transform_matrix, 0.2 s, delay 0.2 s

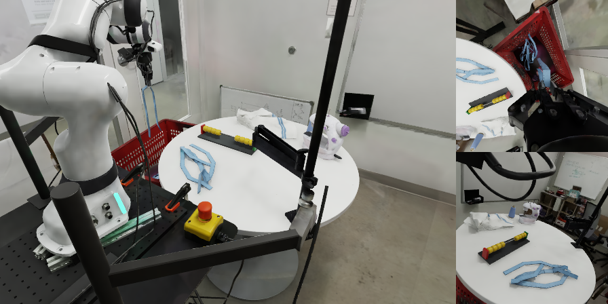R 620 464 263, 5 6 -100, 41 91 7, 20. Camera -259 -560 687, 71 45 -54, 53 -85 0
matrix: -0.912 0.408 0.049 0.620 0.410 0.910 0.056 0.464 -0.021 0.071 -0.997 0.263; gripper: 0.020

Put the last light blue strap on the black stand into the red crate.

matrix: -0.907 0.415 0.068 0.622 0.419 0.907 0.050 0.474 -0.041 0.074 -0.996 0.259; gripper: 0.000
